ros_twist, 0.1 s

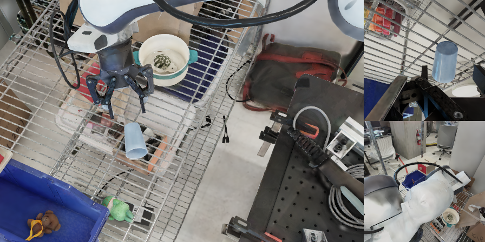R 668 26 72, -34 42 -84, -78 -63 0, 65. Camera 371 351 848, 20 -41 -89, -90 -45 0

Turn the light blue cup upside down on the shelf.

twist: {linear: {x: -0.003, y: -0.001, z: 0.002}, angular: {x: 0.00, y: 0.00, z: 0.00}}
gripper: {position: 0.066}
